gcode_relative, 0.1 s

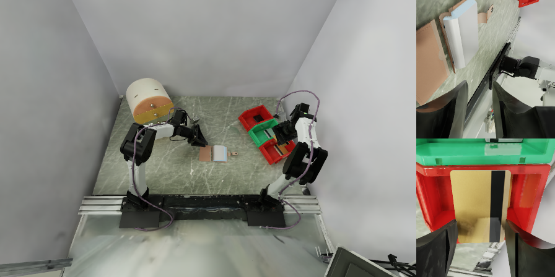R 311 -432 123, 30 4 -95, 42 -90 9, 53. L 312 -3 86, -3 -90 -44, 0 -44 90, 24. Camera -188 9 956, 52 -3 -85, -1 -100 3

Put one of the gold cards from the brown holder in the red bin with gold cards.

T1 G91 G1 X-5.7 Y-8.8 Z-5.1 A0.0 B-0.2 C0.0 S45.5
T2 G91 G1 X0.0 Y0.0 Z0.0 A0.0 B0.0 C0.0 S24.0
